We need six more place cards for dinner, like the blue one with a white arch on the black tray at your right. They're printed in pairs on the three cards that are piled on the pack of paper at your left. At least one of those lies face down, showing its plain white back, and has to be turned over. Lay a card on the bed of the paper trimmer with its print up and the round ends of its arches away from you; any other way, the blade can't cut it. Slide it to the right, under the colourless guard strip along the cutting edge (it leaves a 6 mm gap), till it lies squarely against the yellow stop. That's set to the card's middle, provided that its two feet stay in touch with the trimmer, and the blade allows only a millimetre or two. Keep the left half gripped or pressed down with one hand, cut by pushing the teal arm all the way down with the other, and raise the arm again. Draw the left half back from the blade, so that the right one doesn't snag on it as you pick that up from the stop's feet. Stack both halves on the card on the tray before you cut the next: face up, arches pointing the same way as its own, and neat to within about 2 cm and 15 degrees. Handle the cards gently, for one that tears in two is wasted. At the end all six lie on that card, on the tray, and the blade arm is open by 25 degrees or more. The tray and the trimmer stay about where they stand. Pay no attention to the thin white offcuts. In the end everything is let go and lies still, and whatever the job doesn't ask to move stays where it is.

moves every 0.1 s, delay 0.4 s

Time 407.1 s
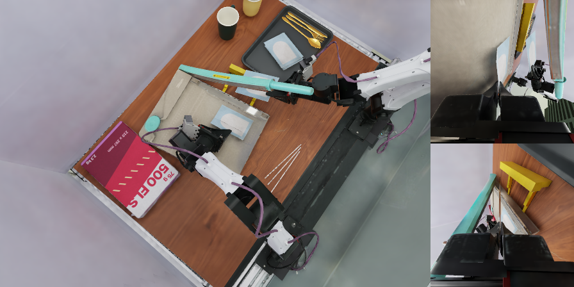C577 R548704347419540543540591490002 L514721315545551573524414545001

hold
hold
R499498500
R499498500
R499498500
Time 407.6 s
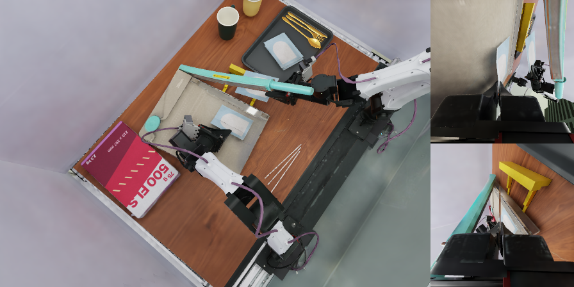C577 R548705347419540543540591489002 L514721315545551573524414545001

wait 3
R507499513500504502500
R515499527499509502500
R522500537499512502500
R530503544498515502500
R534503543498515502500
R533503540498515502500
R532502540498514502500
R533503540498514502500
